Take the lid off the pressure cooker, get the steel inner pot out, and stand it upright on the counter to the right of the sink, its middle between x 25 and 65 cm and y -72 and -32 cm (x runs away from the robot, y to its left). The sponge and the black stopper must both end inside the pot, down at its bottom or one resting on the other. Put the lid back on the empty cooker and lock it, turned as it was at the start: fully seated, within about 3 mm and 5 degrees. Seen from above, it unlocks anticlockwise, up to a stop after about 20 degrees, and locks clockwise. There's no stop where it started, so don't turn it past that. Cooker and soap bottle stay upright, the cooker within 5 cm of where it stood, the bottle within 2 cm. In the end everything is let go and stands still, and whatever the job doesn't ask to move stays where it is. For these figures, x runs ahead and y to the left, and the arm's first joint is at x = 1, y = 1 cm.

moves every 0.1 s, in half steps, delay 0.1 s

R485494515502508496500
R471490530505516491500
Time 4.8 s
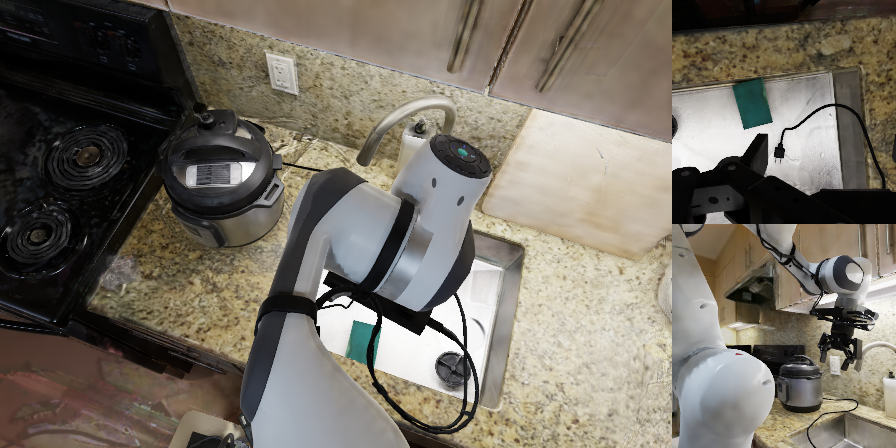C563 R509673306474596489412481544085e485586203

R439478561510530485500
R415466587515542479500
R391454606520552474500
R382446615522560471500
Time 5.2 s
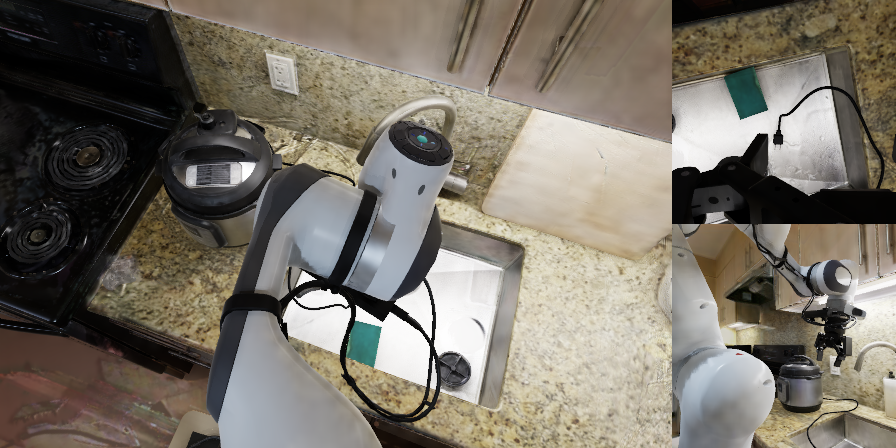C563 R501671314480598495418486555085e483586203

R380444620522562471500
R382444624522564471500
R389448627522564471500
R395452633520564470500
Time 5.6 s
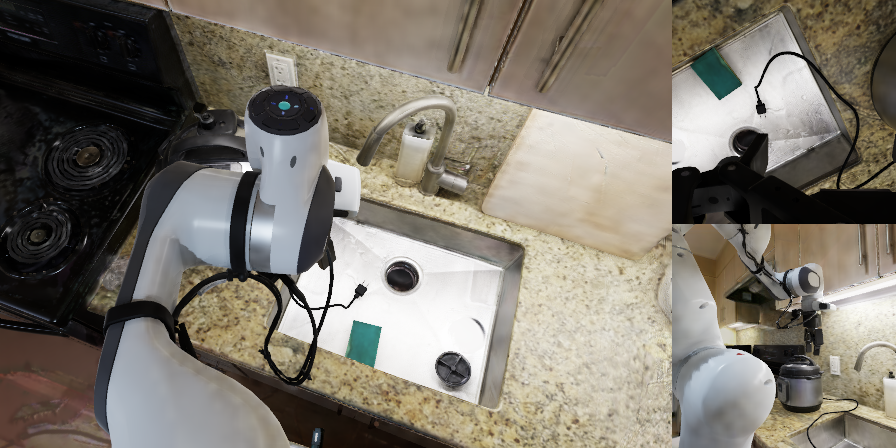C563 R481664329496599509435490576085e478586204

R396460640519562472500
R395466646518562473500
R390474652519558476500
R387482653517556480500
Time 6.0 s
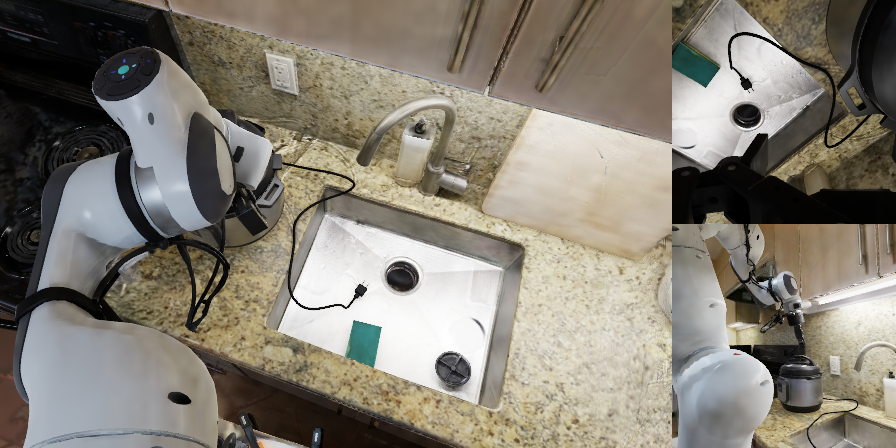C563 R464658346518596519459490591085e476586217

R391490646513554484500
R395494642511550488500
R407500628508544493500
R417506613507540495500
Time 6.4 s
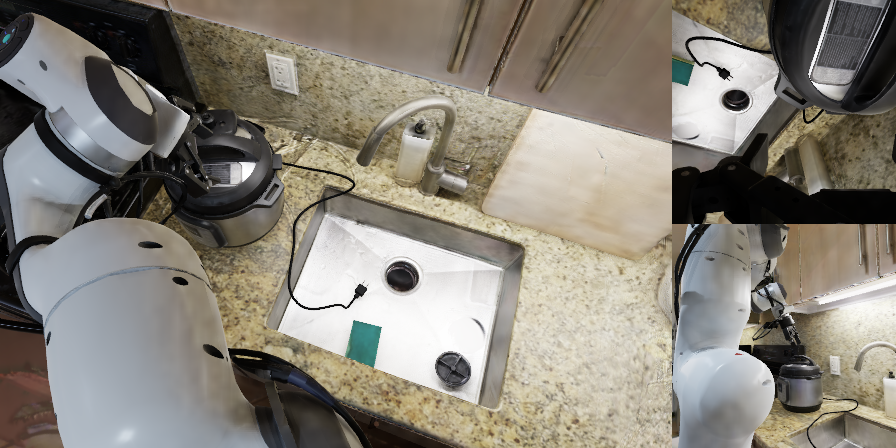C563 R448656363536591522478485597085e480589242

R437506587504532497500
R452504567501526498500
R472498546500518500500
R487492529500512500500
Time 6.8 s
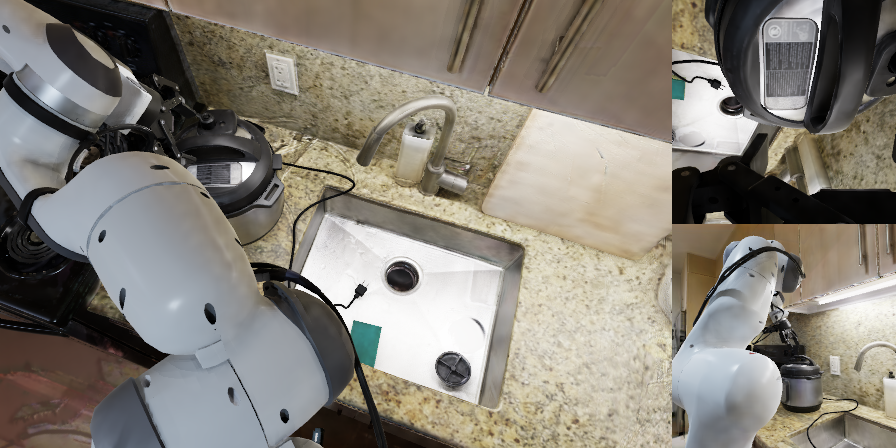C563 R438658374541589519491483598085e479598262

R495490518500508500500
R501488512500506500500
R501488507
R501490507
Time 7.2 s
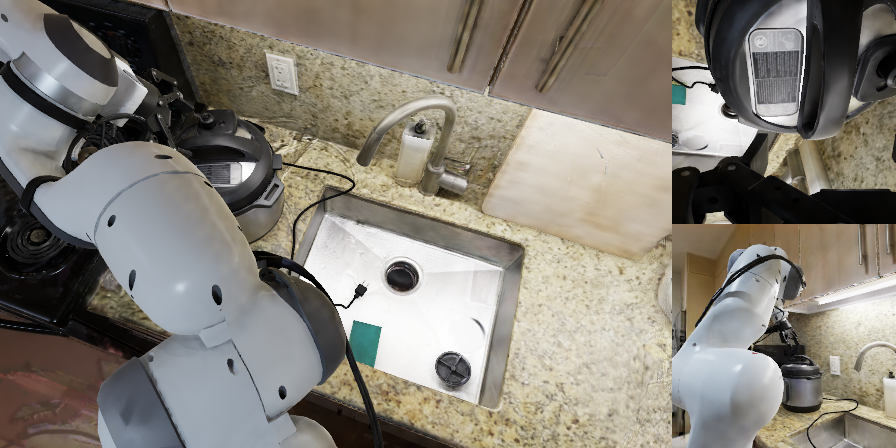C563 R437658376541589518493483598085e477602266

R499494506
R500498504
hold
hold
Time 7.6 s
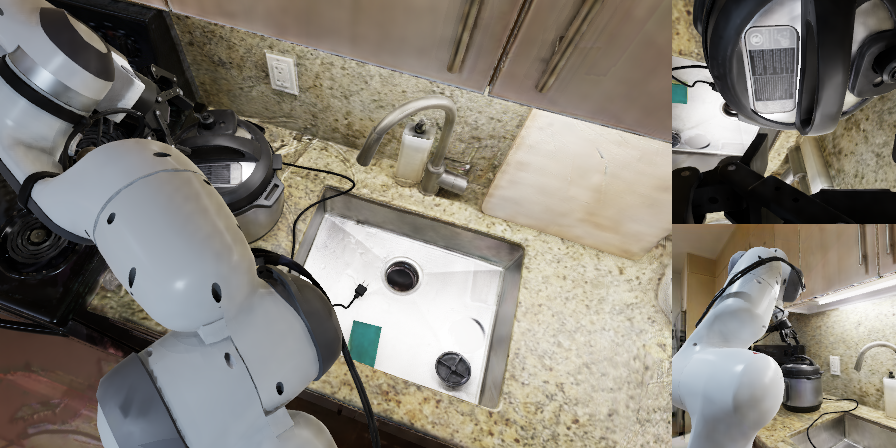C563 R437657377542589518495483598085e476602267

hold
hold
hold
hold
R502514505503500499471
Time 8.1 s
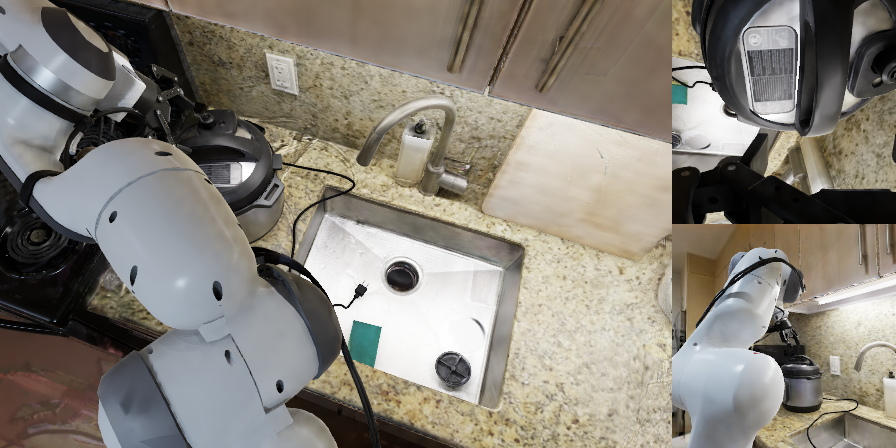C563 R437657377542589517495483598085e476603267

R505530512505500498471
R510550521505502498474
R512568529508500497484
R515574528507500499494
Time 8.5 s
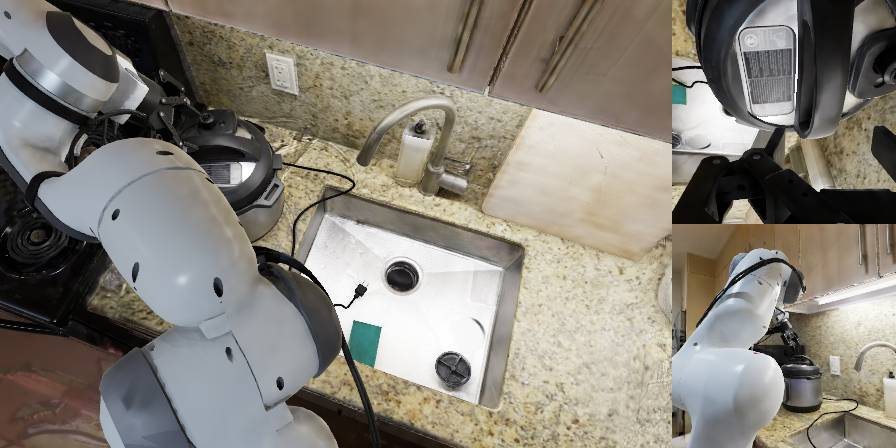C563 R438660378543589517496482598059e476603268

R518572525507498499500
R518558518
R516544513
R510528507
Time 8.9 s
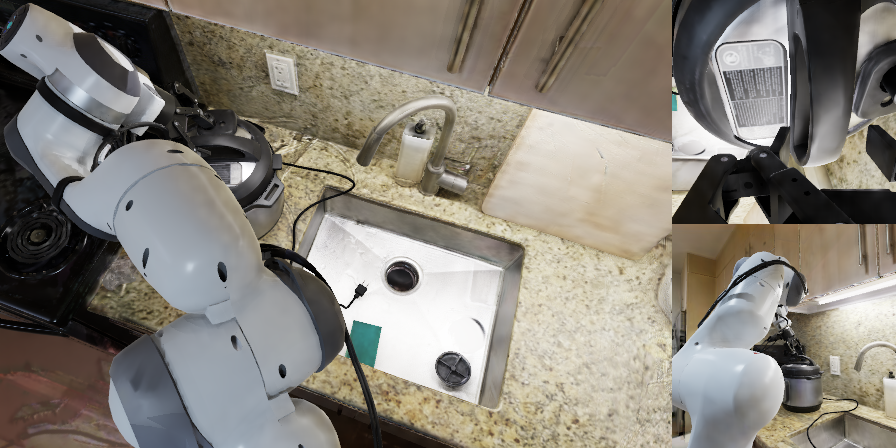C563 R440670382544588518497481598055e477605270

R507516504
R504510502
R504508502
R504508502
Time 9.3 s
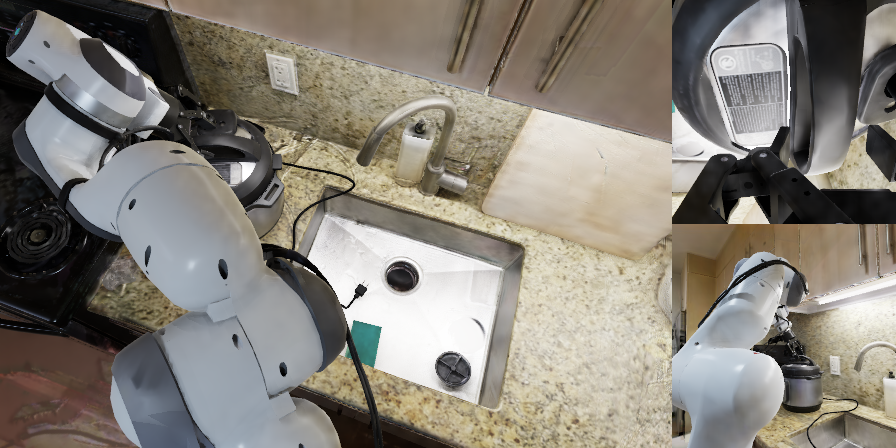C563 R441672382544588518497481598055e477605270

R504508502
R505506498
R506500497
R505496494
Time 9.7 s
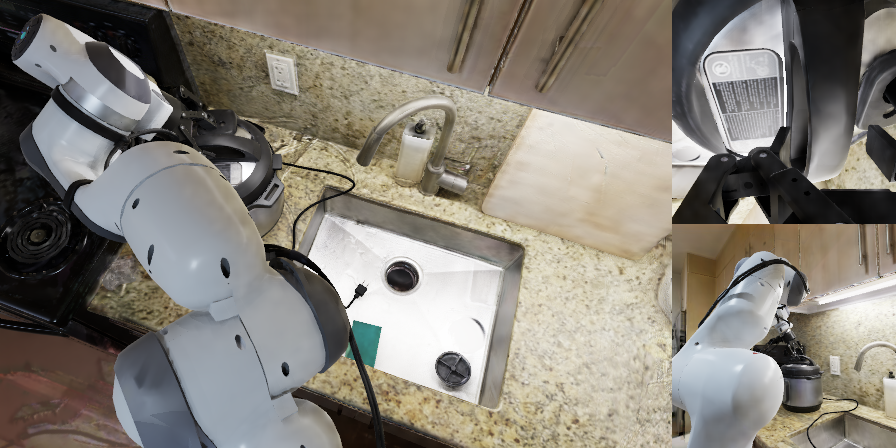C563 R441673383543588520496480598055e478605270

R501494494
R498494495
R497498496
hold
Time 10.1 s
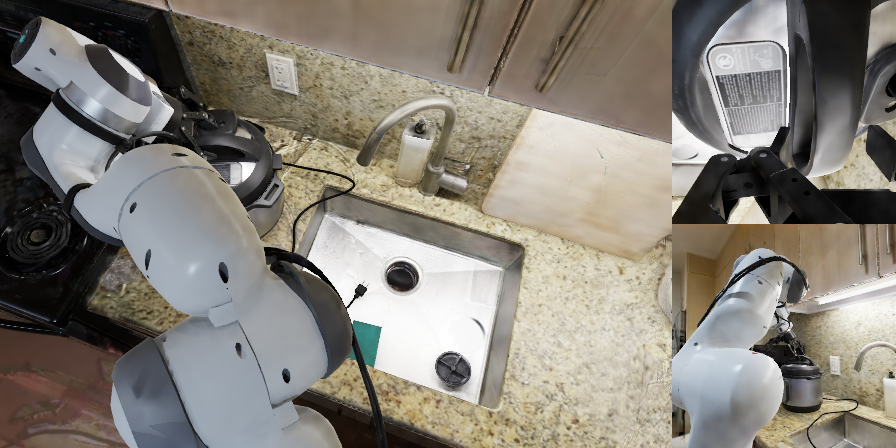C563 R442672382544587521495479598055e478604269

hold
R499504502
R498502504
R496502503
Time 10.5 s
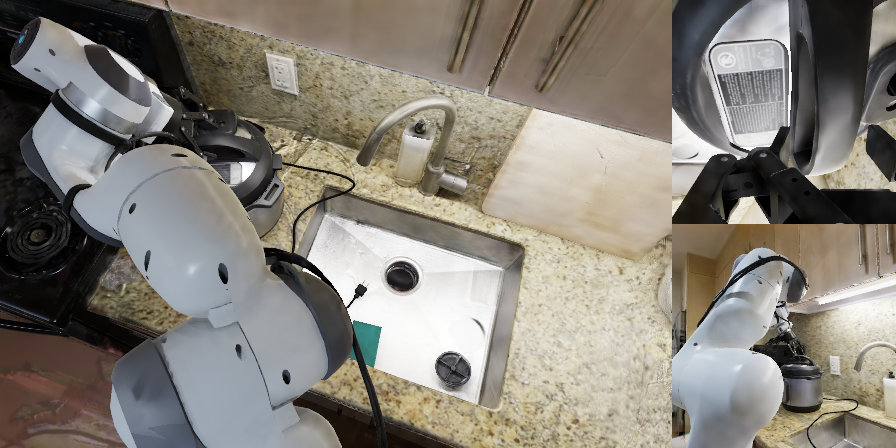C563 R442672382544587521495479598055e479603268

R496502503
R496502503
R496502503
R496502503
R496502503499500502460
R496502503499500502460
R496500503499500502460
R496500503499500502460
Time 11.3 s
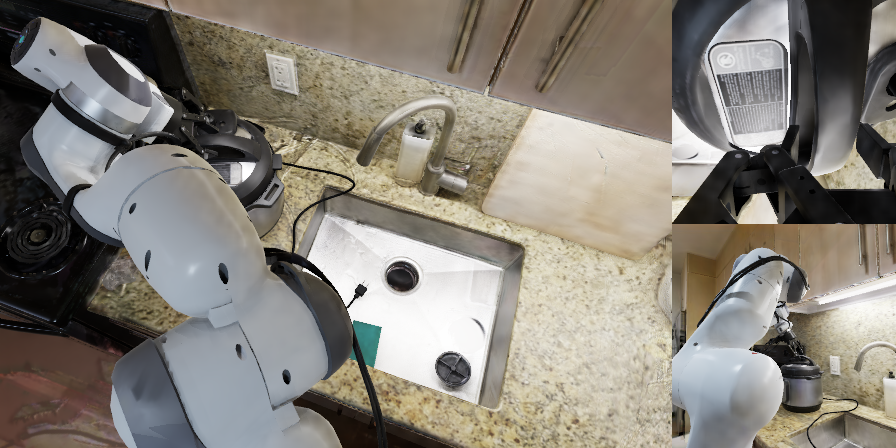C563 R442672382544587521495479598043e479603268

R496500503499492502467
R496500503499484502472
R496500503497474501472
R496500503499464502472
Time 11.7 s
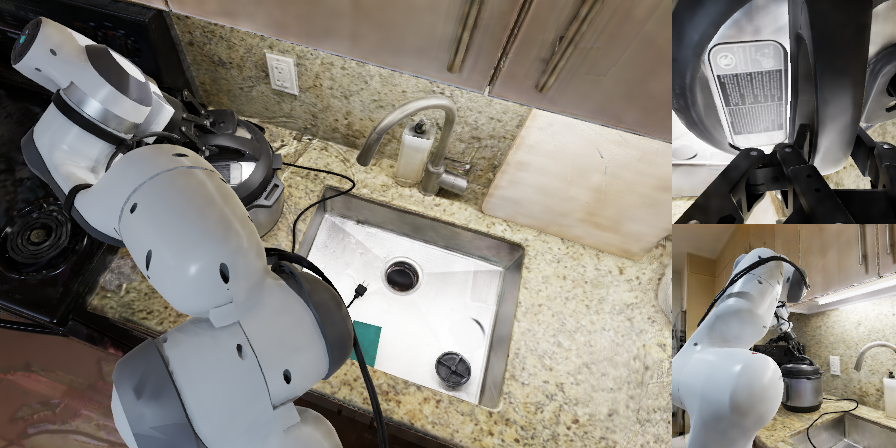C563 R442672382543588521494479598028e479603268

R496500503500458500490
R496500503500454500490
R496498503503456499490
R496496503503458499490
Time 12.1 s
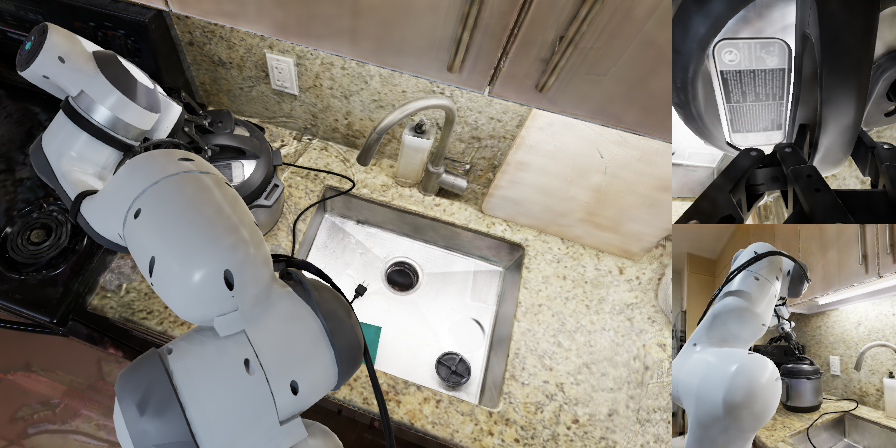C563 R442673383539588526481480596028e481601265

R495484502503468499490
R496470503503476499490
R497448501503482499490
R497424501503486499490
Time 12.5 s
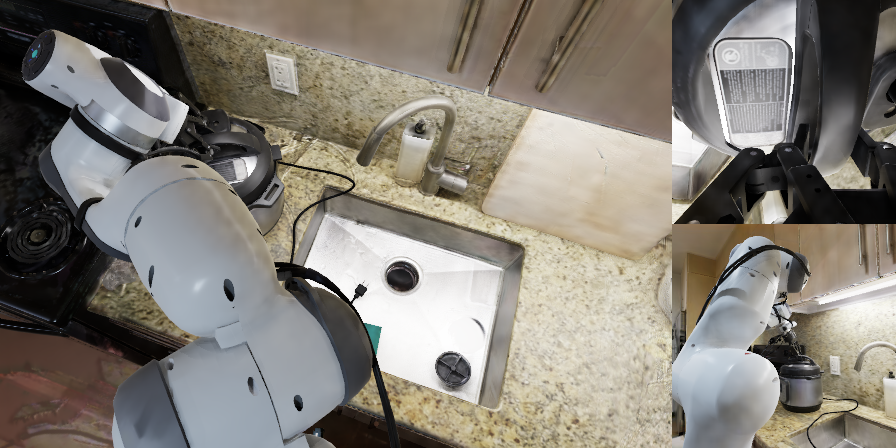C563 R441672383535589530471480594028e482599263

R497414501504488497490
R497408501505492498490
R498418499506494497490
R498430499505494496490
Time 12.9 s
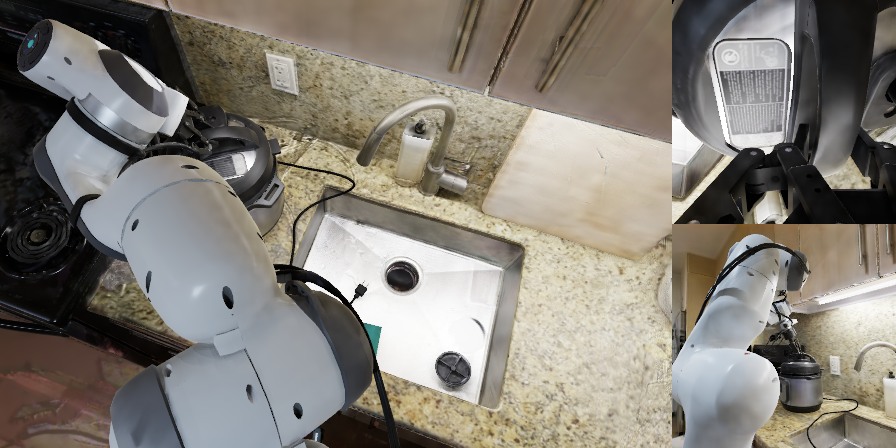C563 R441668383534589531468480593028e482598262

R504444497503494495490
R509454496501496494490
R512456495501496494490
R512456495501496494490
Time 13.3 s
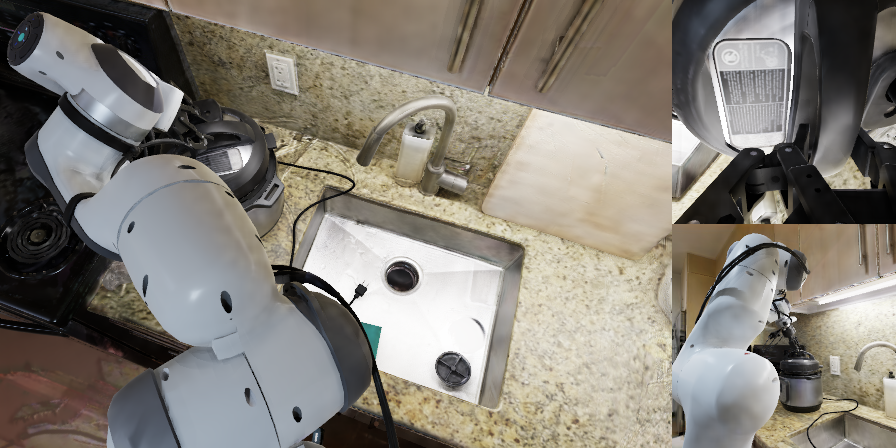C563 R440666384533589532467479592028e482598261

R510460494501498494490
R508468493
R505482494
R502496496
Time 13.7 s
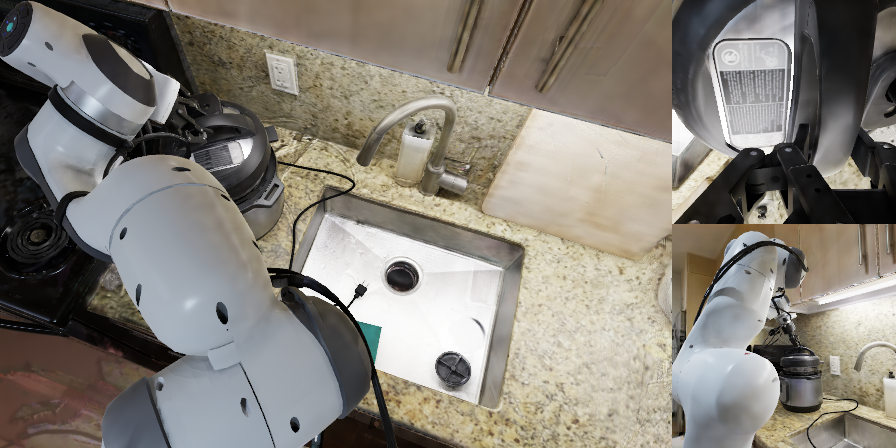C563 R441660383534588533465479591028e482597260

R502506501
R501510503
R501508503
R499508502
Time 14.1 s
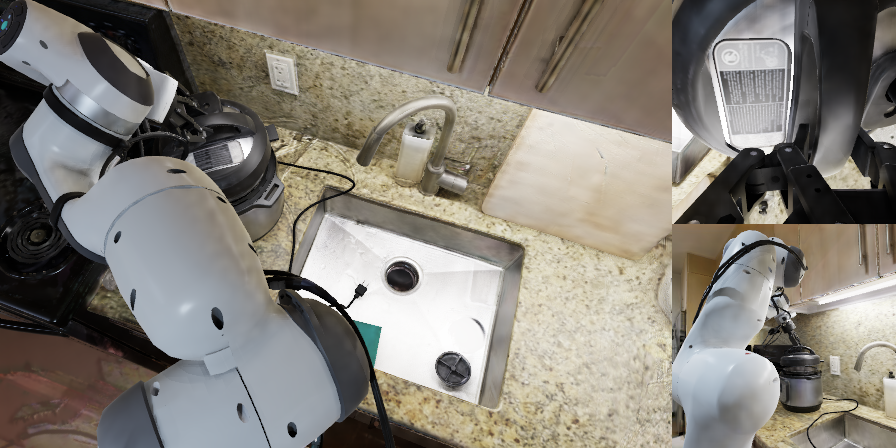C563 R441659383535588533465479591028e481596259

R499508502
R497506501
R497506501
R497504501
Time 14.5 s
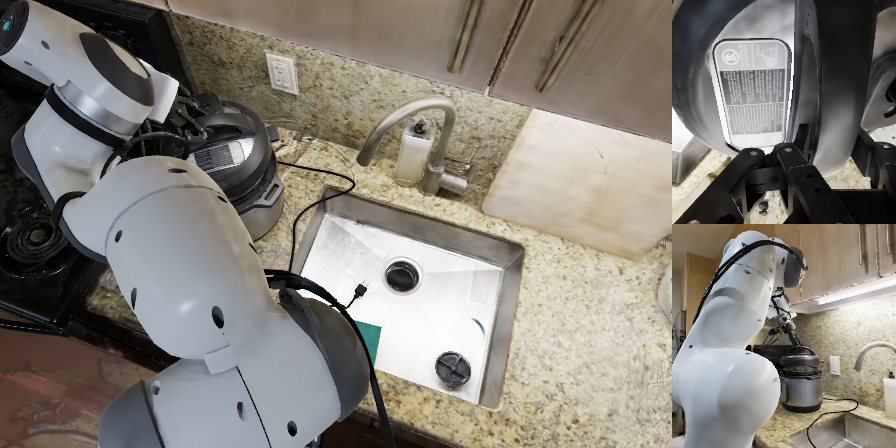C563 R441660383535588533465480592028e481596259

hold
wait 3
R503500477
R507500452501502503490
R516498403501506503490
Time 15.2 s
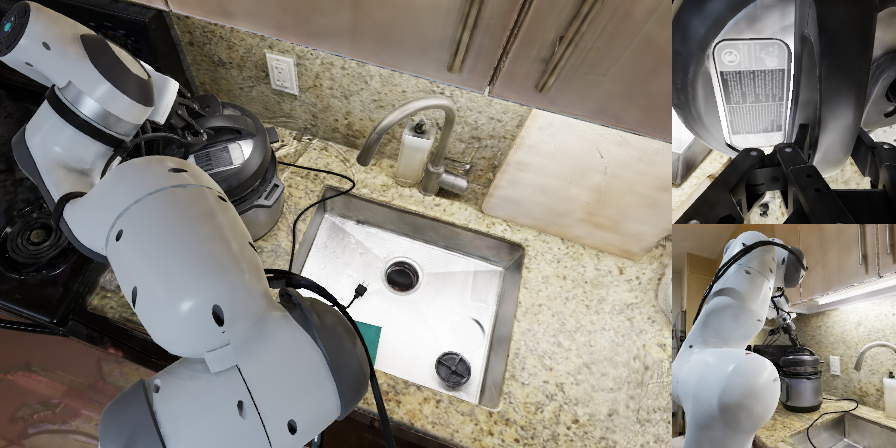C563 R441661382535588532465480592028e481596258

R528492363504510502490
R542488326505512498490
R552488304507514495490
R560490292508514493490
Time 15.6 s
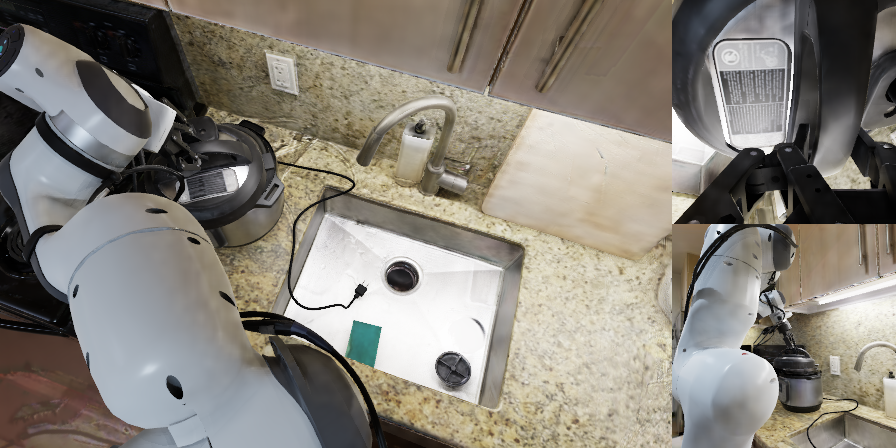C563 R440661369532590529469481593028e481591247

R566494289508514493490
R572500294508514493490
R571504301509514496490
R564550337511510497490
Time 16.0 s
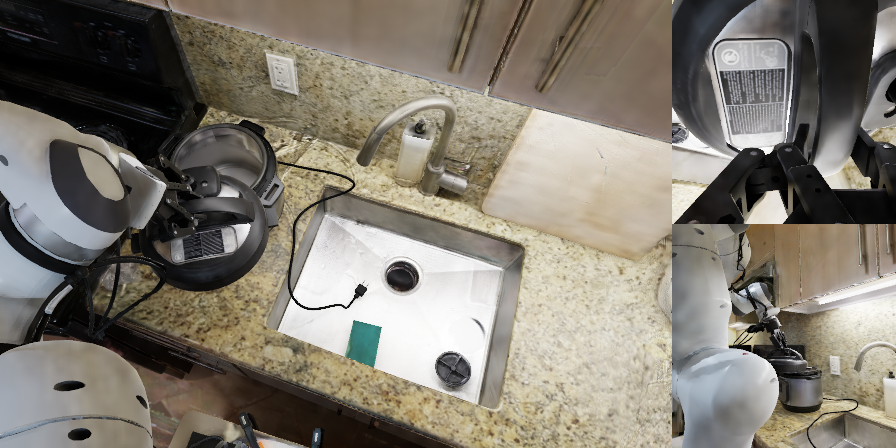C563 R444661336535590525476483595028e474586213

R553596372510508498490
R542644427508504497490
R533674470507504499490
R523686499506506501490
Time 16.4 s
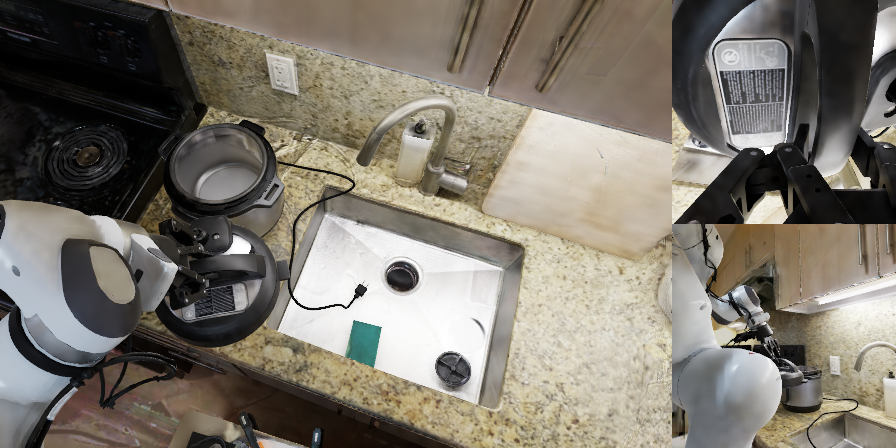C563 R449674317536589526477481595028e472590193

R517688511504506500490
R513672518503506499490
R509656522
R503626520
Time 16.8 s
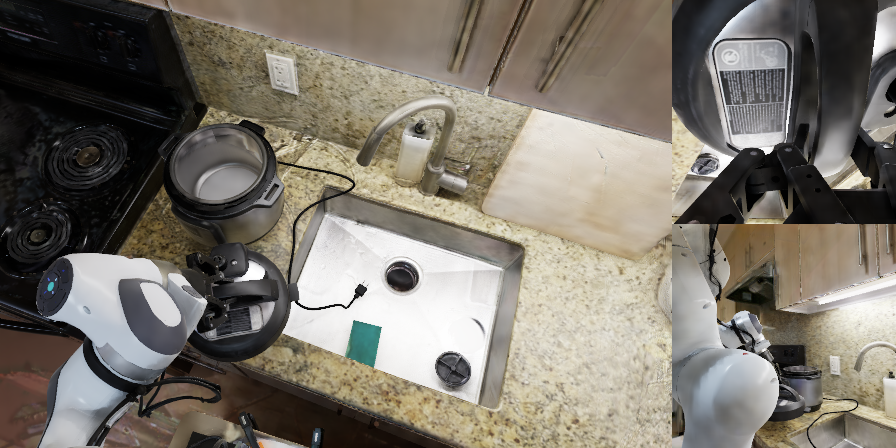C563 R451701316537589527478480595028e469589201

R499602520
R497572514
R496554512
R494530511
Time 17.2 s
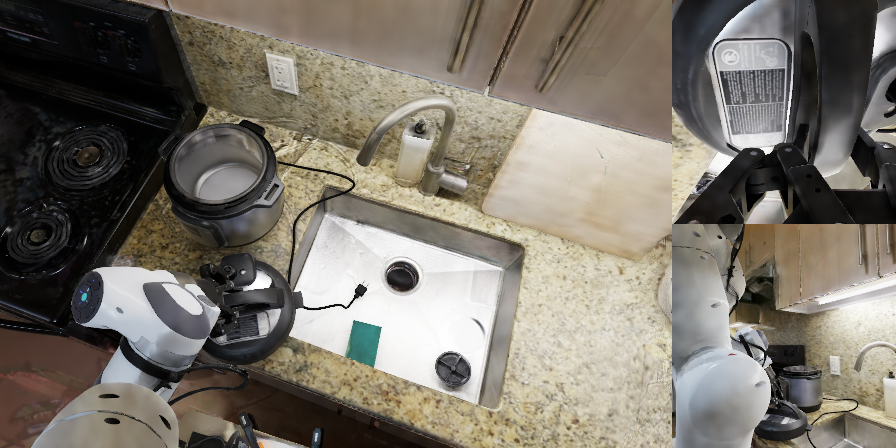C563 R452716317537589526478481596028e469587215

R494516511
R494506511
R496502512
R497502510
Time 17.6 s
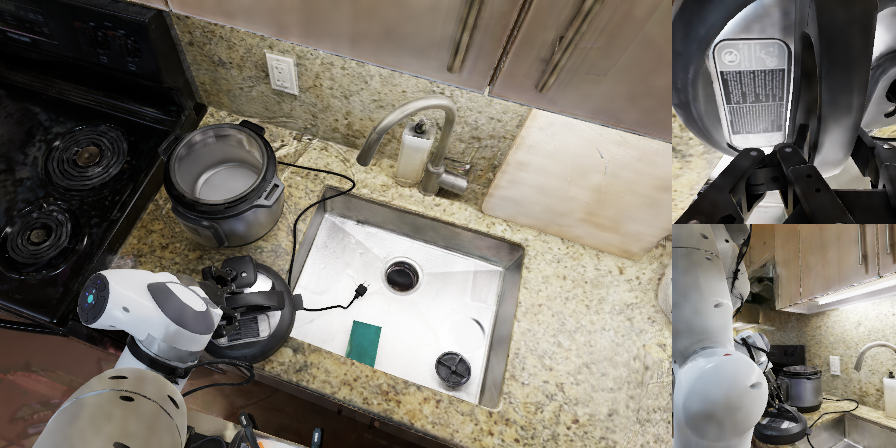C563 R452719317537589526479481596028e470587219

R497502510
R497502510
R498500508
R497500505
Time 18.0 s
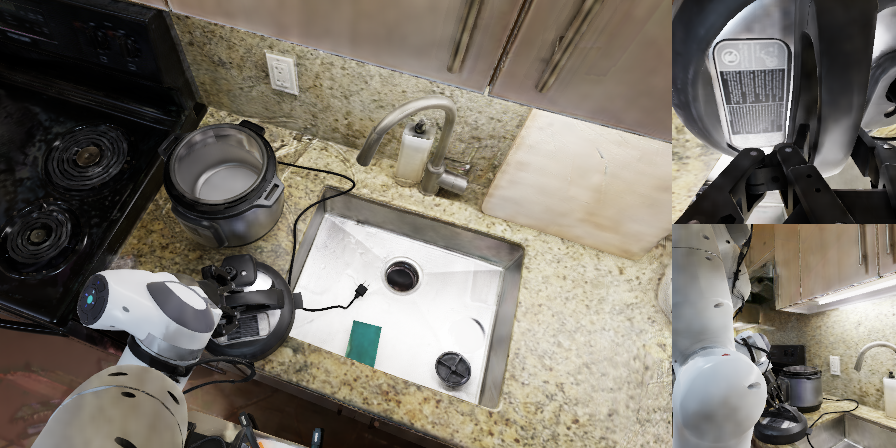C563 R452719318537589527479479596028e470587220

hold
hold
hold
hold
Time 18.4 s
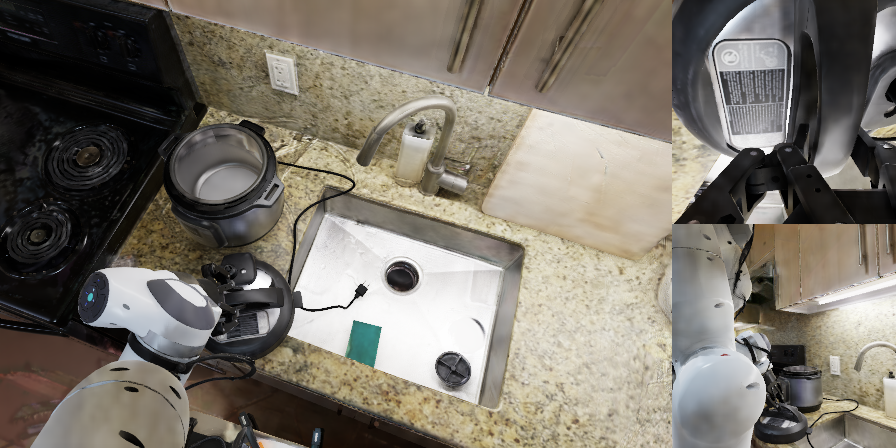C563 R451719319537589527480479596028e470587221

hold
R501500498501500498516
R501500498501500498516
R501476498500500500516
R505454494498500499509
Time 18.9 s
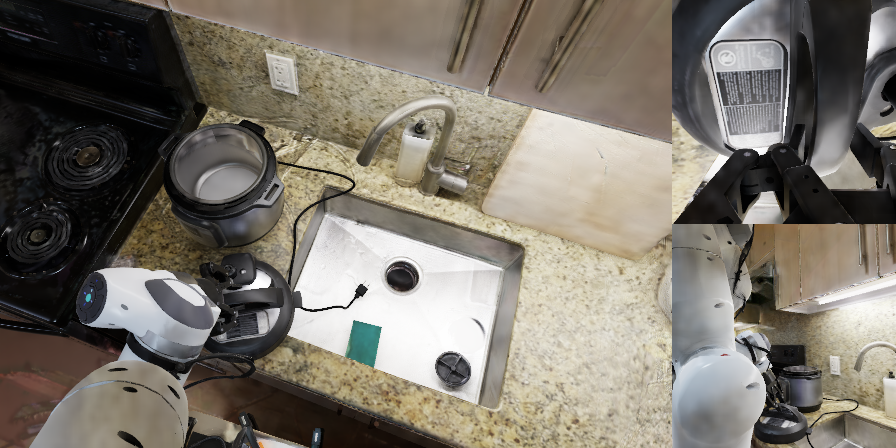C563 R451718320536589528480478595039e470587220

R507414490
R509376487496498498500
R505340503501494503500
R503322513503492508500
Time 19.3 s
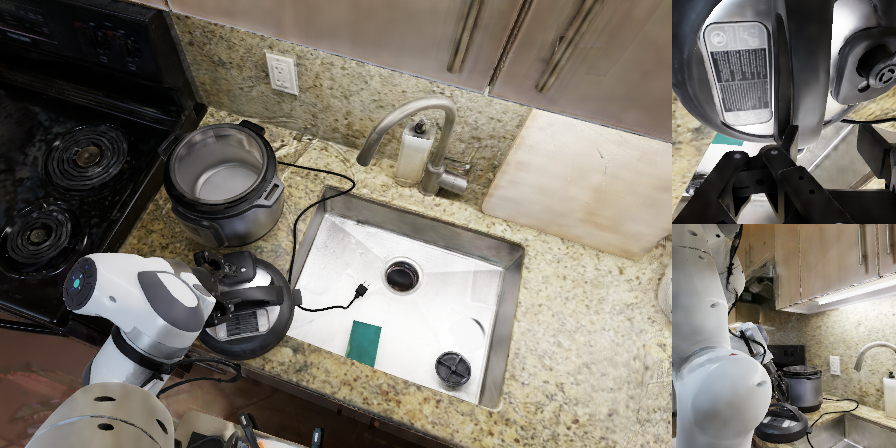C563 R450707322535589529481477595044e469587212

R500328531506490519500
R495342549506486528500
R488394579508482540500
R482440605511478548500
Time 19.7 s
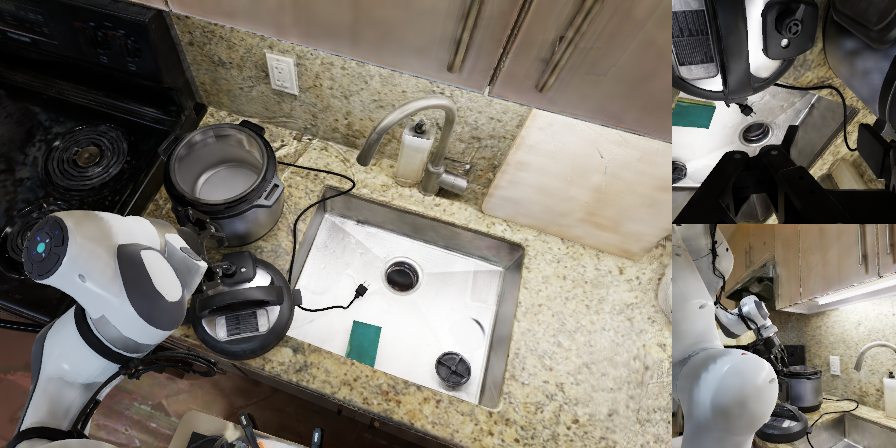C563 R449678331526589539480466592044e471589199

R475488613512478551500
R473522610508478549500
R471538586505482539500
R472538567502484530500
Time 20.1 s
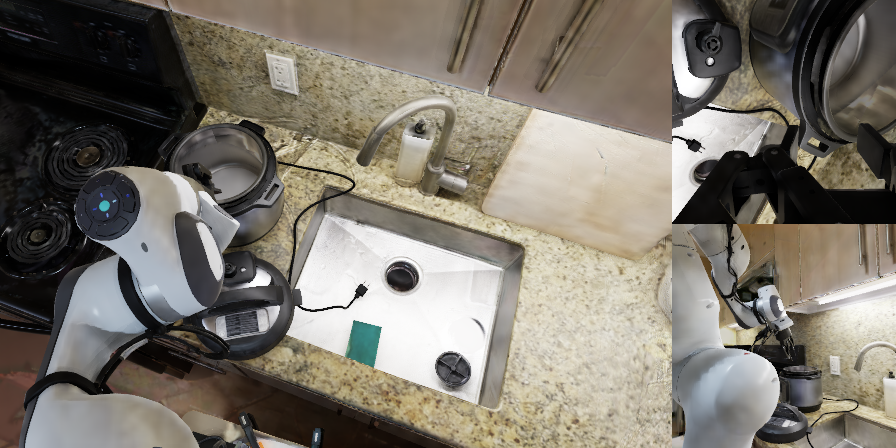C563 R449669346505587549482453586044e475587204

R474532538499488520500
R478524516496490512500
R483520502495492506500
R486518497495494506500
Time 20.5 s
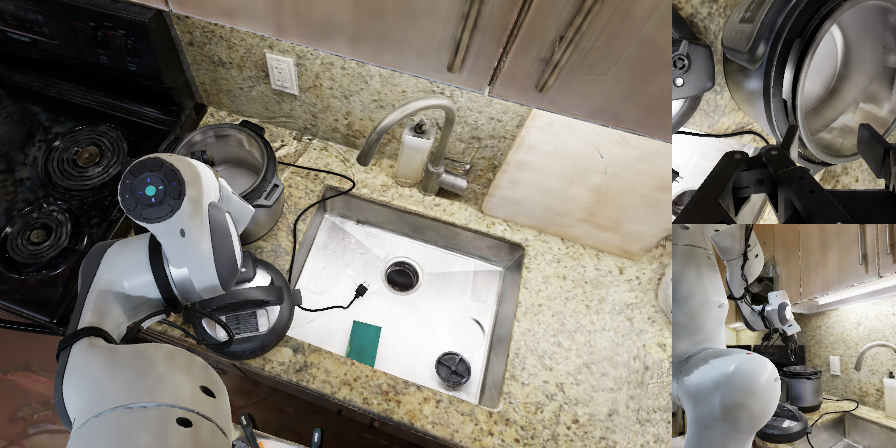C563 R447672355493586551484449584044e478585213

R488518494495494506500
R490520493495494504500
R494520495496494503500
R497516496
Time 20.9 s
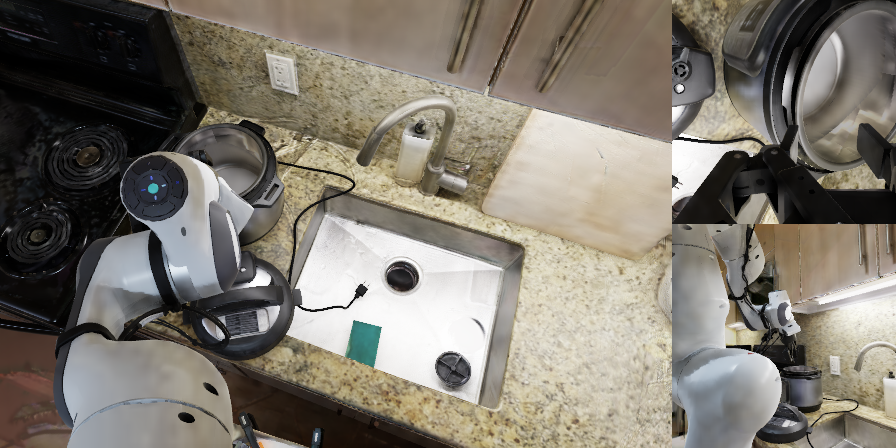C563 R445672355491586550483449584044e479585214

R500510496
R501504498
hold
hold
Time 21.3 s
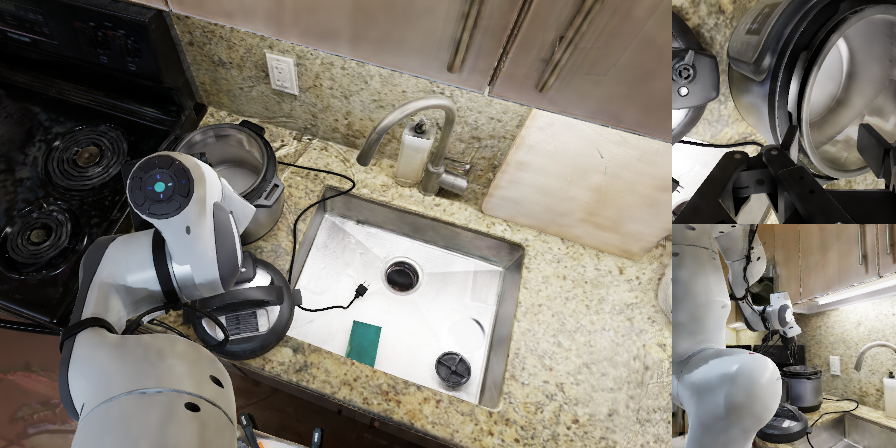C563 R445674355490587549482450585044e479585215

R502500496
R502500496
R502500496
R502498496
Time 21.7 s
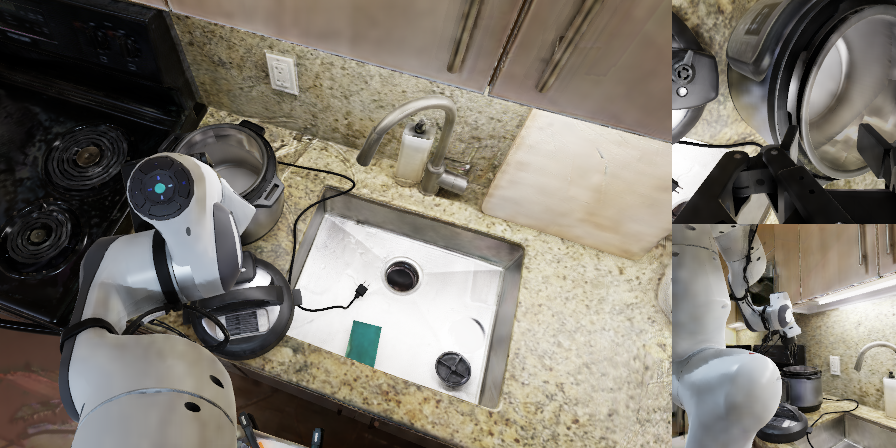C563 R445674355490586549482450585044e479585215

R502498496
R502498496
R502498496
R501518503500502500478
R499538506500502500478
R498554512500502500481
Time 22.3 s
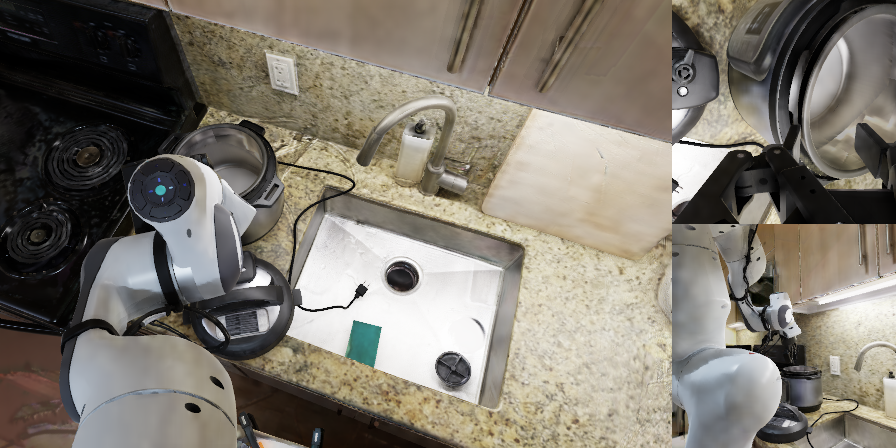C563 R445675354490586549482450584036e479585216

R496564516498500499491
R497552519
R499538524
R498526526
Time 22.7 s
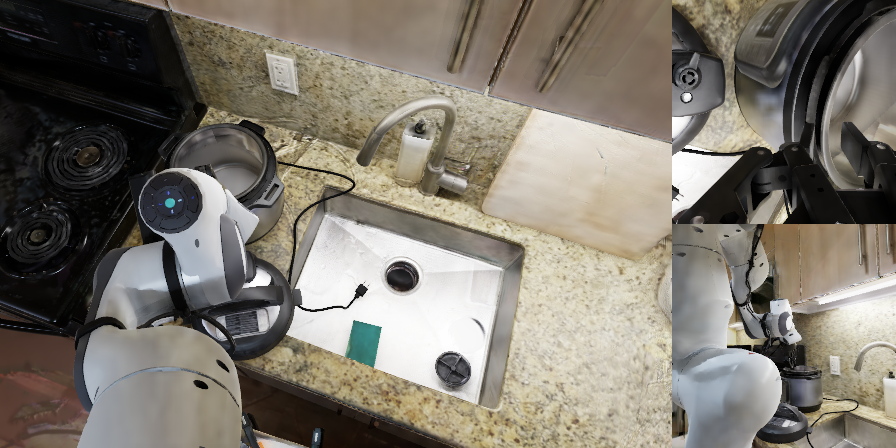C563 R445682355489587549481450584021e479585219

R496516534
R493510539
R491504543
R490502545
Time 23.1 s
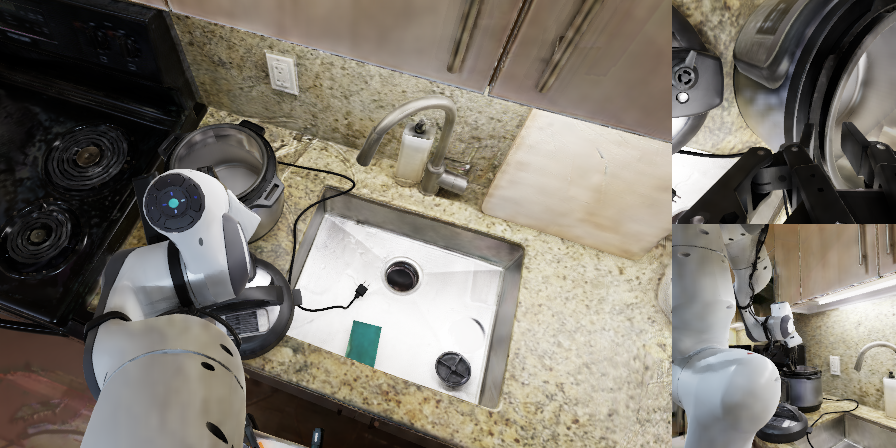C563 R445684356490587549480450584021e480585222

R490502545
R491504538
R492508534
R492512532
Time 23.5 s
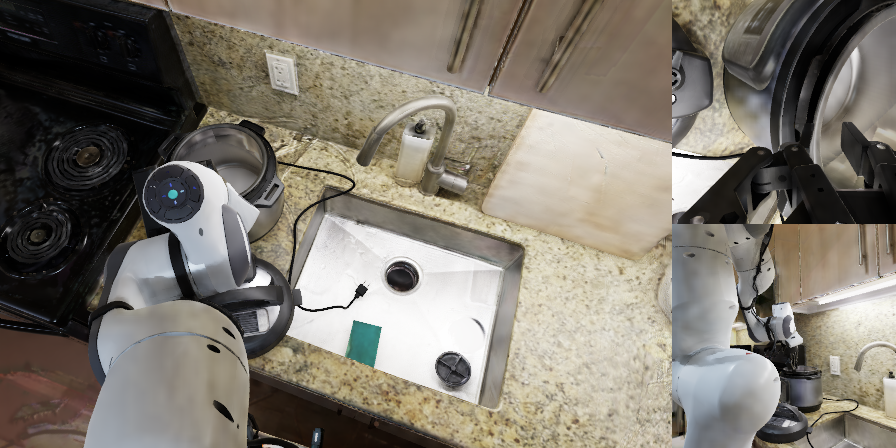C563 R444684359490586549480450584021e480585225

R493512530
R495508527
R496506525
R495502522
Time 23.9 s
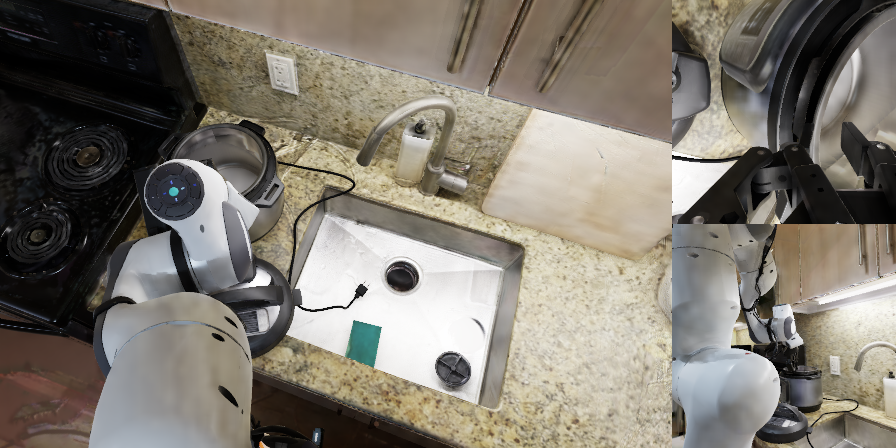C563 R444686360490587549480450584021e480586228

R495502522
R495502522
R497502519
R497502514
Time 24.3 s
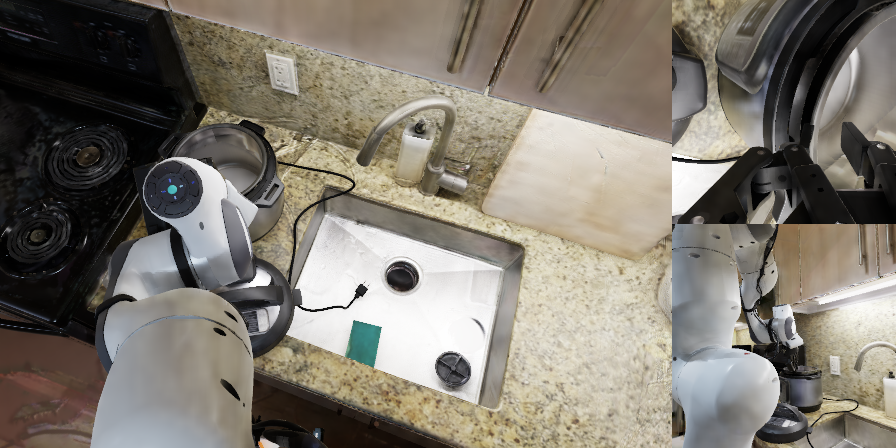C563 R444686362490587549481450584021e480586229

R499498511
R499498506
hold
hold
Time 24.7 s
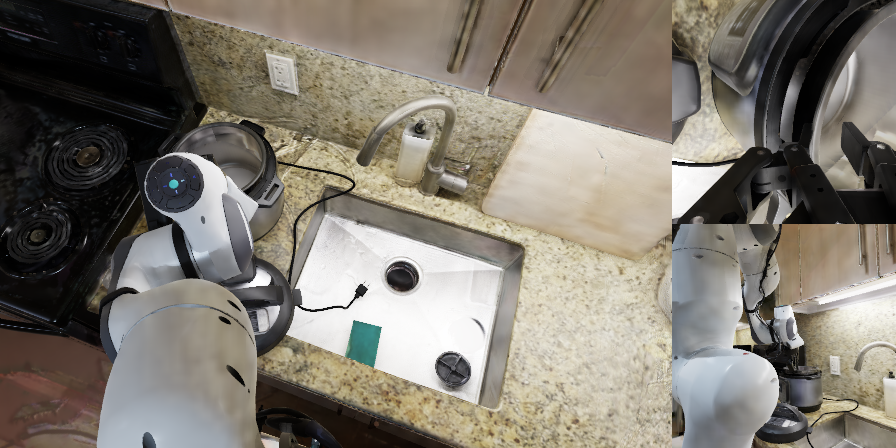C563 R443686363490587549482450585022e481586231

hold
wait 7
R501500494500500500478
R503504490500500500478
R502504492502500501481
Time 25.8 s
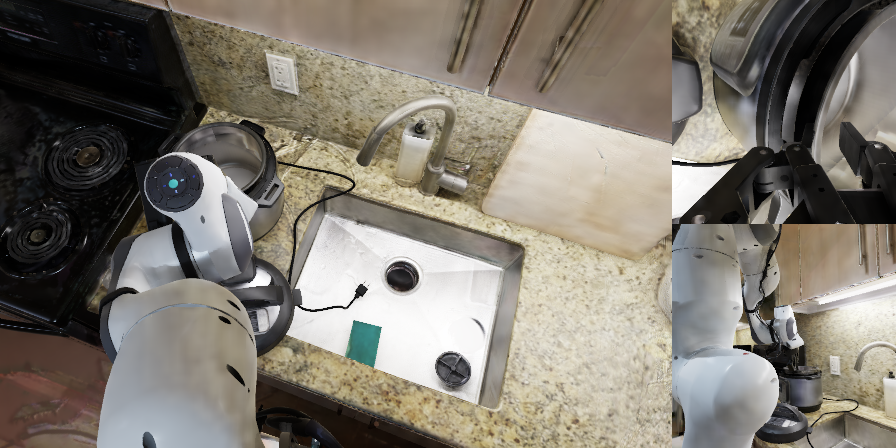C563 R443687363490587548482451585015e481586231

R501500498504500502490
R500484496505500503490
R501468494510500503490
R502438492510500503490
R502410492512500504490
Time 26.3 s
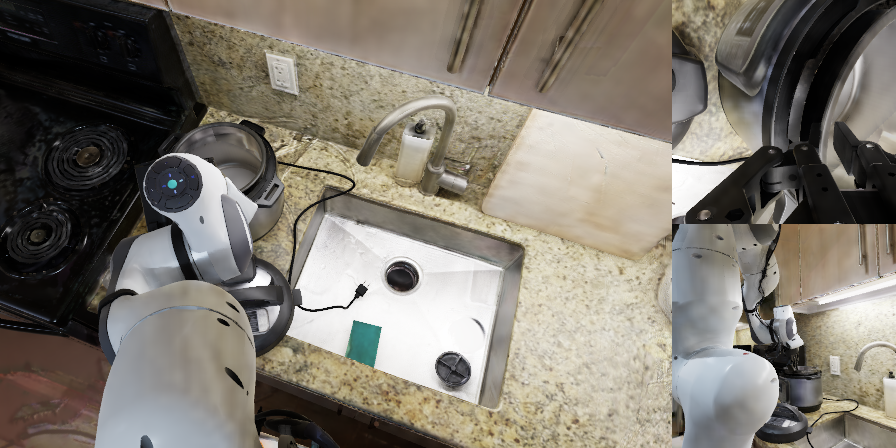C563 R444687362490587548482451586010e480586230

R502382492512500502490
R500362491511498501490
R501356489508498502490
R501356489508496502490
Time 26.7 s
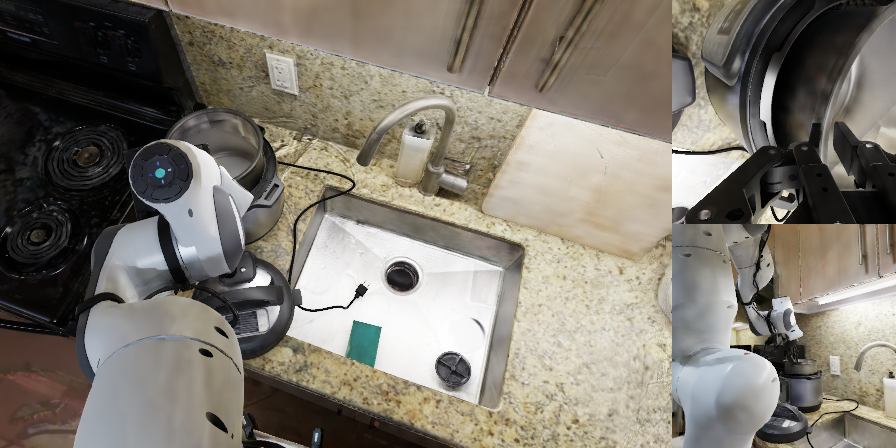C563 R444674362491586551484448584010e479585223

R501368489505496503490
R499380488505496503490
R498406490504496502490
R498426490503494504490
